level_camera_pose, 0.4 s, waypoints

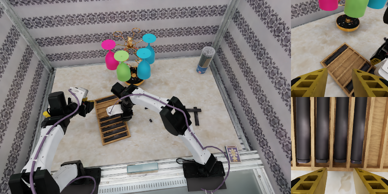R -133 884 424, -30 95 -7, -35 -4 94, 36. L -291 742 441, 38 54 75, 90 -2 -44, 34. Camera 933, 0 85 53, 100 0 0
R467721356470595493465496594036 L427686360538554575590498456034

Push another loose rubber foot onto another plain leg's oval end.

R502722354499600501453499588037 L459689348580551531538498407035
